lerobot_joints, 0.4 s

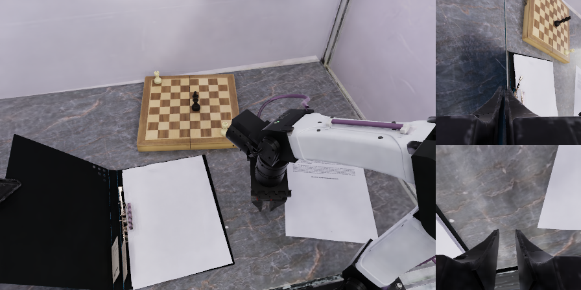R joints 32 86 55 -51 11 46, 215 -176 67, 21 -10 -97, -25 -97 4, 20. L joints 27 59 35 -9 43 -21, 301 316 180, 85 -33 -40, 0 -76 65, 2. Camera -116 14 717, 62 -15 -77, -22 -98 1
{"right_j1.pos": 32.4, "right_j2.pos": 85.9, "right_j3.pos": 54.6, "right_j4.pos": -51.2, "right_j5.pos": 11.5, "right_j6.pos": 45.8, "right_grip.pos": 23, "left_j1.pos": 26.7, "left_j2.pos": 58.7, "left_j3.pos": 35.5, "left_j4.pos": -9.5, "left_j5.pos": 42.8, "left_j6.pos": -20.7, "left_grip.pos": 2}

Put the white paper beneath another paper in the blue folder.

{"right_j1.pos": 17.4, "right_j2.pos": 78.9, "right_j3.pos": 46.8, "right_j4.pos": -46.5, "right_j5.pos": 8.8, "right_j6.pos": 34.9, "right_grip.pos": 23, "left_j1.pos": 26.7, "left_j2.pos": 58.7, "left_j3.pos": 35.5, "left_j4.pos": -9.5, "left_j5.pos": 42.8, "left_j6.pos": -20.7, "left_grip.pos": 0}
